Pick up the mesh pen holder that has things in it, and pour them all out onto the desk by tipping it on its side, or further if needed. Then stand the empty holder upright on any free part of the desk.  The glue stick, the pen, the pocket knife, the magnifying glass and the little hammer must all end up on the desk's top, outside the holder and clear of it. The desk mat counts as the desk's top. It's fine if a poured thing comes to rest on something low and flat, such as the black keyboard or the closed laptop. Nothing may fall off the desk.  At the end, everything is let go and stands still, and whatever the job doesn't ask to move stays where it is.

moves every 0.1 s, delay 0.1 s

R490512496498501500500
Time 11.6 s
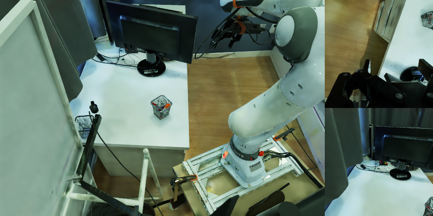C554 R579676466482598497405482475088e597577353

R480523491497503501500
R464540485493506502500
R452553482490510503500
R445562481487513504500
R444567481485516505500
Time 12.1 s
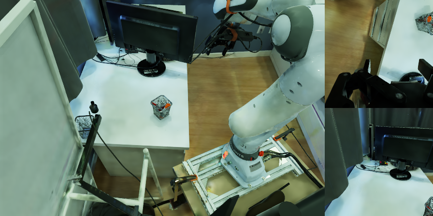C554 R568689460479597489404477484088e594578358

R445569481482518505500
R447569482479520506500
R448569483476523506500
R448570485474525507500
R449569488470527507500
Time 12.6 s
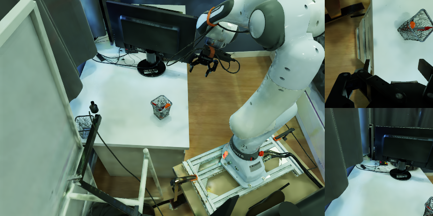C554 R550711450466590472406468511088e586581374

R449568489467529508500
R453564491465530509500
R457560493464530510500
R464554496463530510500
R468549498463530511500
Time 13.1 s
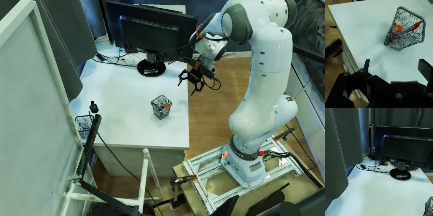C554 R532737442441567455424474560088e576597399

R473542501465529511500
R477536502467528511500
R482527504472523509500
R485519505476520508500
R488509507484513506500
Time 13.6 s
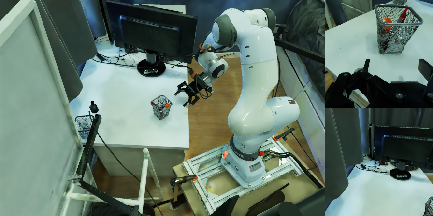C554 R526752439420542457450495587088e576614416

R490501508491507504500
R492495509495504503500
R492492509497502502500
R493492507497502502500
R494493506498502502500
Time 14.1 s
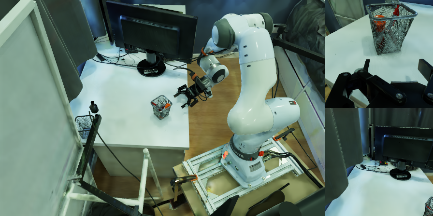C554 R524754440417537458455499589088e578619419

R496495504
R499497503
hold
hold
hold
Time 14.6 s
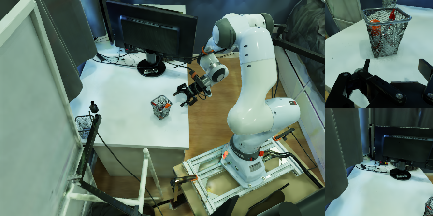C554 R523752441416535459456500590088e578619420

hold
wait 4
R491510494500493499500
R481519490500487499500
R473522483500483499500
R468524478500481499500
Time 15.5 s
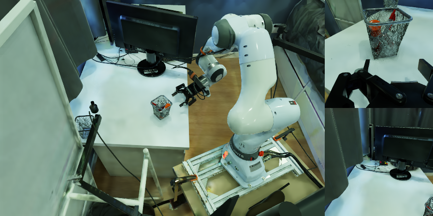C554 R520753441417535456453499588088e577620420

R469519476500485498500
R474515478500490498500
R485510484500494498500
R490508488501497497500
R492507492502499497500
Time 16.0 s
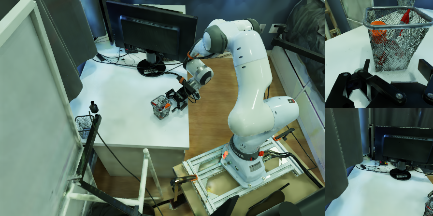C554 R508757432424533444441500581088e570626421

R492507492502499497500
R493506492502499497500
R493506491502500497500
R494506492502500497500
R494506491502500497500
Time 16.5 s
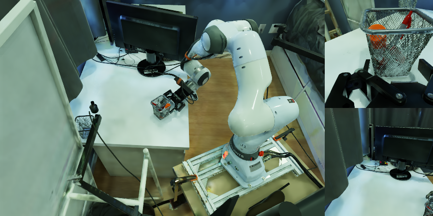C554 R505757431424533444441500580088e569626421

R495506491502500497500
R494506490502500496500
R496506491502500496500
R499505493502500497500
R501505495502500497500
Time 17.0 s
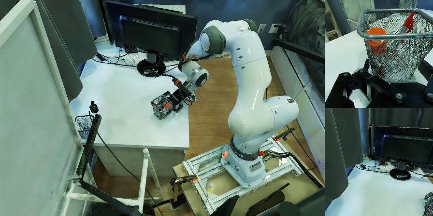C554 R502758429424533444441500580088e567626420

R502504497502500497500
R503505497502500497500
R503505497502500497500
R502503497502500497500
R501501497
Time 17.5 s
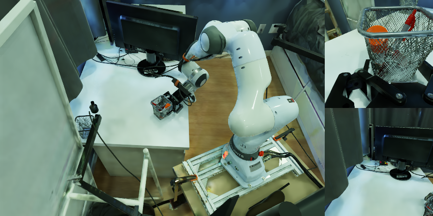C554 R502759428424534444441500581088e567626420

R500499498
R500497499
R501496500
R501496501
R502498501
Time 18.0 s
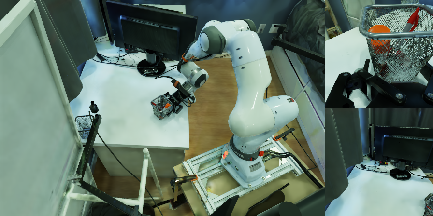C554 R502759428425536444441500580088e566625420

hold
hold
hold
hold
hold
hold
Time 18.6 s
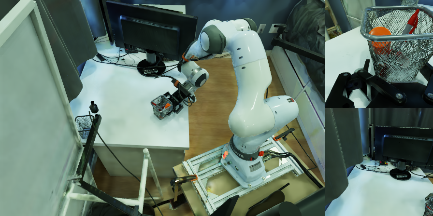C554 R503759428425536445441500581088e567624419

hold
hold
R499500500500500501460
R499500500500500501460
R499500500500500501460
R499501500499500501460
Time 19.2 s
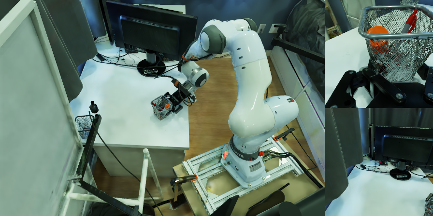C554 R503759428425536445441500581077e567624419

R499501500499500501460
R499501500499500501460
R499501500
R499500500
R499500500
R499501500
R496488503500501501490
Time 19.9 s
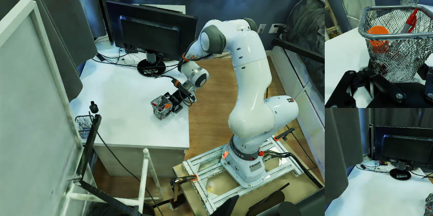C554 R503759428425536445441500581077e567624419

R493475506
R485467515505507503490
R476459522509513506490
R470459528512517507490
R470464527514519506490
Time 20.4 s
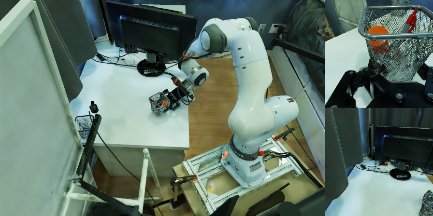C554 R497754433419534452448494585077e567622418

R470472527515519504490
R470478527515520503490
R470483528515519502490
R470487529515519501490
R480489519511513499490
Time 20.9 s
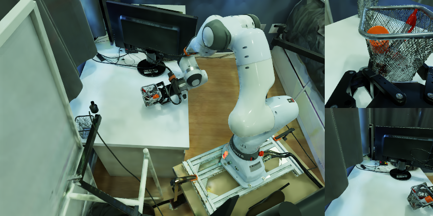C554 R484748446407533481472475593077e567618415

R479490520511513498490
R476492523512514498490
R480492518510512498490
R477494518510511497490
R476496519510511496490
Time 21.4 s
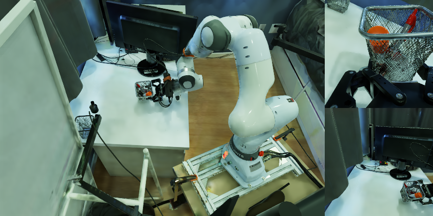C554 R476748455405532503490462592077e564617414

R476497521510511496490
R480497514507507497490
R482499512506506497490
R485500512505506497490
R486500512505506496490
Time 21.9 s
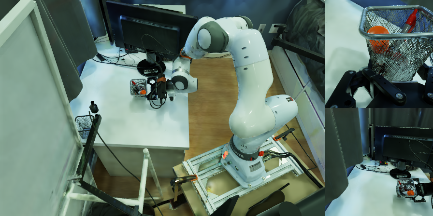C554 R470747462407532519502452588077e561618413

R486500510504505496490
R487499507503504497490
R487498506503503497490
R488498506503503497490
R488498507503503497490
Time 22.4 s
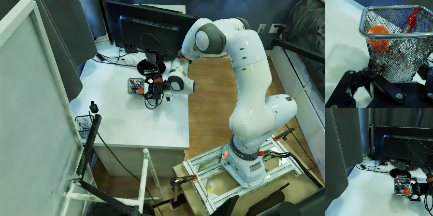C554 R467748465409533526506448585077e559620413

R489498505502503497490
R491498502501501497490
R493497500
R494497499
R495496499
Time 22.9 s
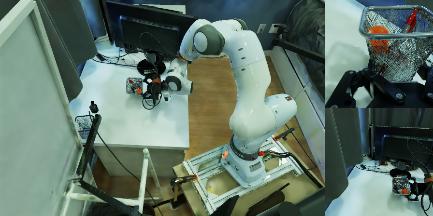C554 R465749467410533529508446584077e557621413

R495496499
R495496499
R497496499
R499496499
R501496499
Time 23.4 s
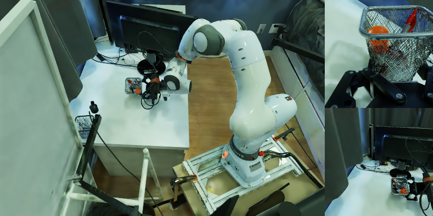C554 R464749467411534529506446584077e557620413

R502496499
R502496499
R502497499
R502498498
R502499497
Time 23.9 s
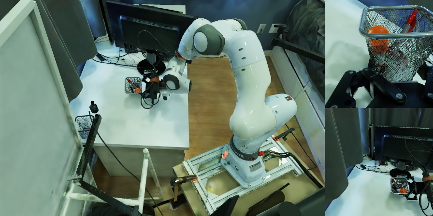C554 R463748467411535529506446584077e557620412

R502500497
R502500498
hold
hold
hold
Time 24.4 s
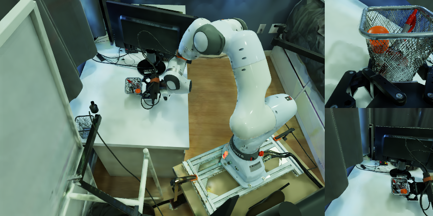C554 R464748466411535529506446584077e557619412

R500499501507498498490
R500498501515495496490
R500498501521492494490
R500498500524491493490
R500498500526490493490
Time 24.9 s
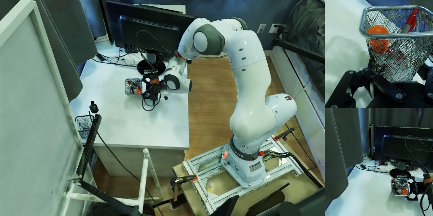C554 R464748467411536529500436577077e556619411

R500498499526490493490
R500498499527490493490
R500498499527490493490
R499499500527489493490
R499499500527489493490
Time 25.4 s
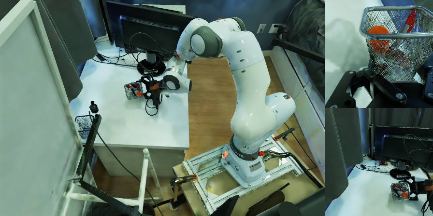C554 R464748467412536529484417553077e553618409

R499499500527489494490
R500500500527489494490
R500500500526490494490
R500499500525490494490
R500496500523491494490
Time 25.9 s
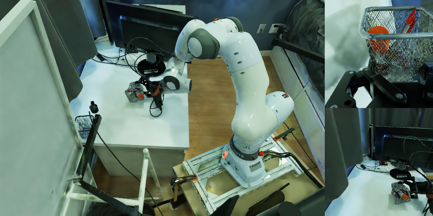C554 R464748467411536529470408523077e551618407

R499493499522491495490
R500489501521492495490
R501486502520492495490
R502485506520492496490
R504485508520492496490
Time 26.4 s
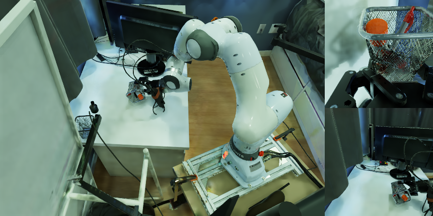C554 R464745467412536530462408498077e549616405

R505485511520492497490
R505486512520492497490
R505487513520491498490
R505488513520491498490
R505488514520491498490
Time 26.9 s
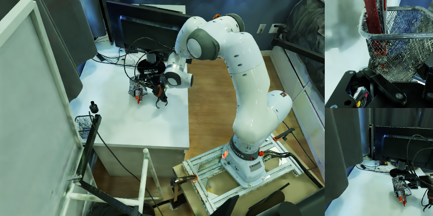C554 R466739473411533532458412476077e550614403

R505489515520491498490
R504491515520490497490
R503493514519491497490
R501497510515492497490
R500500508514492497490
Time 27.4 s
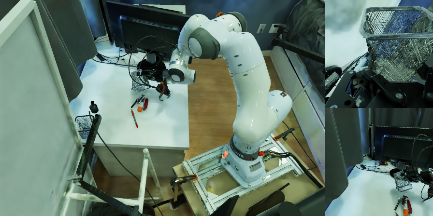C554 R469733480410528533459421456077e551613403

R499502507513492497490
R499503507513492497490
R499504506511493498490
R499505506512493497490
R499506506513493497490
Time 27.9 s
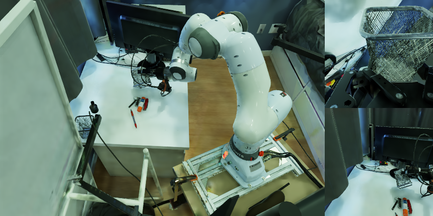C554 R470730483409526533459428444077e551613403

R499506506513493496490
R498507505510493497490
R497509502507494497490
R496510501505495498490
R496511500505495498490
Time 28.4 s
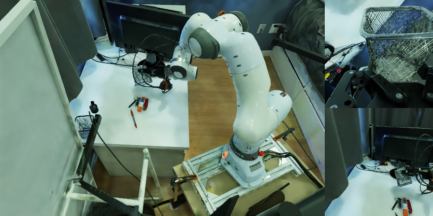C554 R471729485409525534459433438077e551613403

R496511499504495498490
R497511500504495498490
R497511501503496499490
R498510502502497499490
R498508501
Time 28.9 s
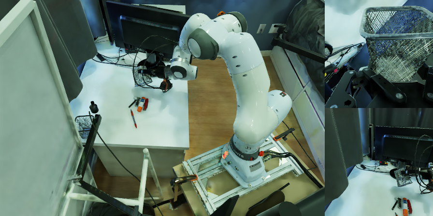C554 R470731484408525531460436434077e551614404

R499505501
hold
R500498500
R500497500
R501497499
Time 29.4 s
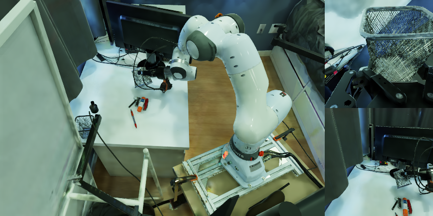C554 R469732485408525530461437433077e550616405

R501497499
R501498499
R501498499
R501498499
R501498499
R501498499
R501498499
R501498499
R501498499
R501499498
R502499498
R502500498
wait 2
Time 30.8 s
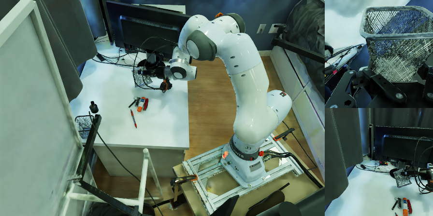C554 R470732485408525530461437433077e550615405

hold
hold
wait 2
R509501499490503503490
R518502496480506505490
R527503494467509509490
